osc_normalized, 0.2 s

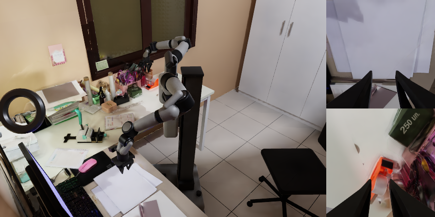R 194 -563 219, 0 1 -100, 89 -46 -1, 28. L 294 447 140, 0 0 -100, -77 -64 0, 35. Base. Camera 127 1309 1111, -3 -82 -56, -100 4 0

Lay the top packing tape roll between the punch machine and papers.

[-0.133, -0.196, -0.016, -0.008, -0.003, -0.176, 0.35, 0.000, 0.000, 0.000, 0.000, 0.000, 0.000, 0.20, 0.000, 0.000, 0.000]
